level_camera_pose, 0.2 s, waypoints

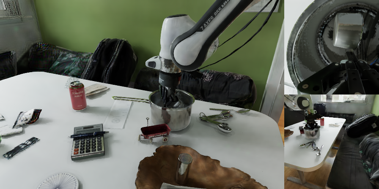R 92 368 664, -3 100 9, 28 9 -96, 2. Camera 424, -1 42 91, 100 1 0
R523592416497600509528509404002

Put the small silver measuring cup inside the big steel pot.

R522595417497599512529512405000
